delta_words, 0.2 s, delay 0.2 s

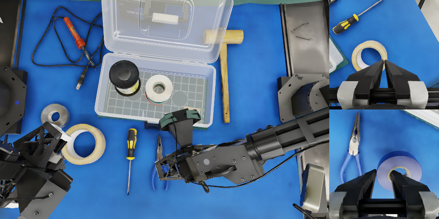R 80 621 -23, -2 100 1, 96 1 28, 22. L -196 495 -34, 25 95 -16, -57 1 -82, 0. Camera 669, 5 98 19, 100 -5 0

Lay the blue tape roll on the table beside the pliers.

R right 8 down 21 away 1 tipaway 1 cw 1 tipright 1 close 22 L right 0 tipaway 0
